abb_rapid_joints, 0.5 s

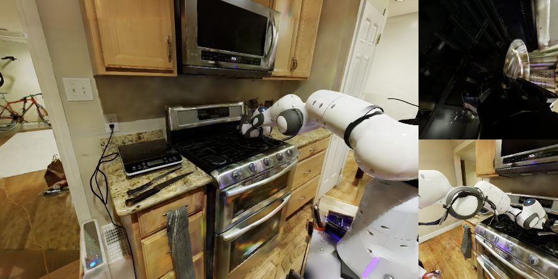R joints -38 75 -12 -49 12 170 113, 668 -676 57, 48 -56 -67, 13 -71 69, 17. Camera 151 541 450, 56 -76 -32, -80 -60 1
MoveAbsJ [-38.5,75.1,-11.7,-49.2,12.0,170.3,113.2], vmax, fine, tool0;
g_MoveTo 16.8;

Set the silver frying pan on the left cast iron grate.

MoveAbsJ [-39.0,72.1,-10.3,-53.7,11.6,172.5,111.5], vmax, fine, tool0;
g_MoveTo 0.2;
